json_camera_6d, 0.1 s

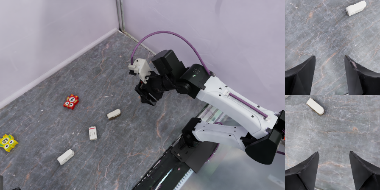R 9 -4 710, -66 13 74, 36 -81 46, 55. L -349 311 525, -26 -22 94, 93 -32 18, 50. Camera 805, 1 -50 -87
{"right": {"position": [0.009, -0.004, 0.710], "rotation": [-0.660, -0.571, -0.489, 0.358, -0.811, 0.463], "gripper": 0.055}, "left": {"position": [-0.349, 0.311, 0.525], "rotation": [-0.258, -0.922, -0.288, 0.931, -0.317, 0.181], "gripper": 0.050}}

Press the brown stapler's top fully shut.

{"right": {"position": [0.009, -0.004, 0.710], "rotation": [-0.660, -0.571, -0.489, 0.358, -0.811, 0.463], "gripper": 0.055}, "left": {"position": [-0.350, 0.312, 0.525], "rotation": [-0.260, -0.923, -0.284, 0.928, -0.320, 0.192], "gripper": 0.051}}
